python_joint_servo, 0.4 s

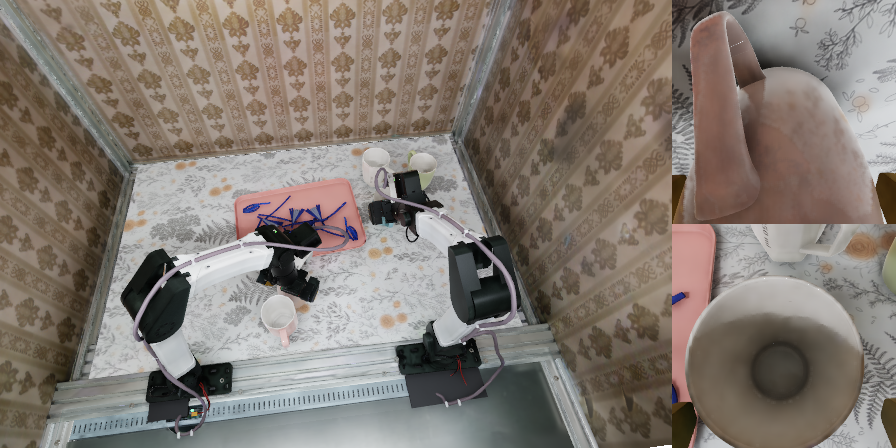R joints 6 87 51 -14 0 0, 392 -251 99, 63 8 -77, 13 -99 1, 92. L joints -56 102 72 -58 -1 -26, 195 50 60, 2 -1 -100, -46 -89 0, 93. Camera -192 -49 961, 54 -4 -84, -10 -100 -2
right.servo_j([0.104, 1.520, 0.895, -0.240, 0.008, 0.007])
right.gripper.move(0.092)
left.servo_j([-0.979, 1.784, 1.250, -1.017, -0.018, -0.446])
left.gripper.move(0.093)

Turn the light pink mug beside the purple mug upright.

right.servo_j([0.111, 1.365, 0.927, -0.426, -0.043, 0.071])
right.gripper.move(0.093)
left.servo_j([-0.973, 1.791, 1.249, -0.975, -0.015, -0.449])
left.gripper.move(0.089)
